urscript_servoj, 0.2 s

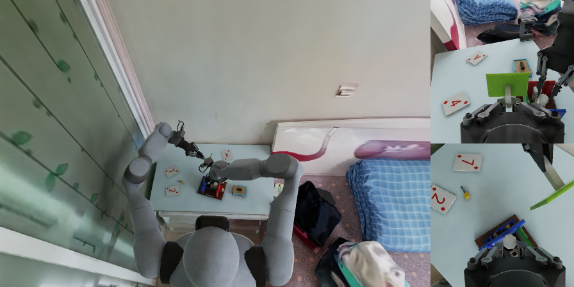R joints 46 79 -101 94 137 -26 20, 504 61 111, 27 25 -93, 67 -74 0, 24. L joints -30 -64 92 -37 -72 -19 80, 606 92 196, -19 -72 -67, -97 26 -1, 10. Camera -103 -24 1396, 56 3 -83, 3 -100 -2
servoj([0.8107, 1.3822, -1.7690, 1.6349, 2.3895, -0.4551, 0.3539]) # right
rq_move(186) # right
servoj([-0.5232, -1.1243, 1.6106, -0.6444, -1.2546, -0.3296, 1.3991]) # left
rq_move(227) # left

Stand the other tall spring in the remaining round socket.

servoj([0.7894, 1.3774, -1.7603, 1.6293, 2.3699, -0.4603, 0.3618]) # right
rq_move(226) # right
rq_move(255) # left
